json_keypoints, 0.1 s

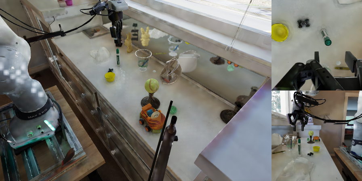R 500 117 181, 1 0 -100, 77 64 1, 52. Camera 57 -613 587, 45 57 -69, 79 -62 0
{"arm": {"points": [498.6, 117.3, 301.1, 472.1, 94.0, 180.8, 527.9, 140.0, 181.3]}}

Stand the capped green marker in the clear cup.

{"arm": {"points": [494.1, 122.4, 287.5, 467.0, 98.1, 167.5, 522.4, 145.2, 167.5]}}
